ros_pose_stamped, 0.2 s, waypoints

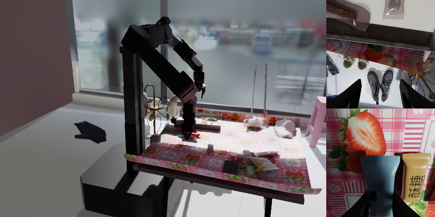R 391 -121 44, -3 1 -100, 2 100 1, 28. L 348 340 144, 0 0 -100, -97 -24 0, 52. Base. Camera 746 -1612 778, -30 89 -34, 95 32 0
right_pose: {position: {x: 0.3911, y: -0.1208, z: 0.0444}, orientation: {x: -0.012, y: -1.000, z: -0.006, w: 0.013}}
right_gripper: {position: 0.0284}
left_pose: {position: {x: 0.3479, y: 0.3397, z: 0.1439}, orientation: {x: -0.788, y: 0.616, z: -0.001, w: 0.002}}
left_gripper: {position: 0.0518}
base: {forward: 0.0000, left: 0.0000, turn_left: 0.000}

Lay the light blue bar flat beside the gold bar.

right_pose: {position: {x: 0.3974, y: -0.1256, z: 0.0377}, orientation: {x: -0.011, y: -1.000, z: -0.002, w: 0.008}}
right_gripper: {position: 0.0235}
left_pose: {position: {x: 0.3479, y: 0.3397, z: 0.1439}, orientation: {x: -0.788, y: 0.616, z: -0.002, w: 0.002}}
left_gripper: {position: 0.0522}
